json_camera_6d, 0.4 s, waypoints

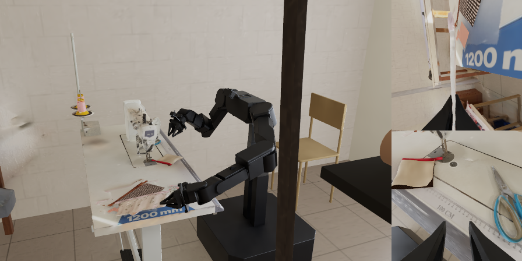R -148 25 2070, -47 77 -43, -82 -20 54, 30. L -129 285 1349, -96 28 9, 29 90 33, 2. Base. Camera 805, 0 -94 -34
{"right": {"position": [-0.148, 0.025, 2.070], "rotation": [-0.332, -0.607, -0.723, -0.816, -0.200, 0.542], "gripper": 0.030}, "left": {"position": [-0.129, 0.285, 1.349], "rotation": [-0.009, -0.338, 0.941, 0.290, 0.900, 0.326], "gripper": 0.002}, "base": [0.000, 0.000, 0.000]}

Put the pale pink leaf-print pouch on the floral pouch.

{"right": {"position": [-0.148, 0.025, 2.070], "rotation": [-0.332, -0.606, -0.723, -0.816, -0.200, 0.543], "gripper": 0.030}, "left": {"position": [-0.130, 0.276, 1.348], "rotation": [-0.006, -0.339, 0.941, 0.258, 0.908, 0.329], "gripper": 0.000}, "base": [0.000, 0.000, 0.000]}
